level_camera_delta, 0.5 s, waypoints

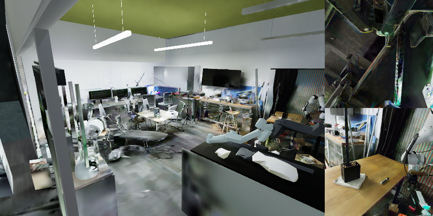R 3598 1249 3644, -11 82 -57, 98 0 -18, 30. Camera 1231, 0 25 97, 100 0 0

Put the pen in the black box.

R502497501500500500470
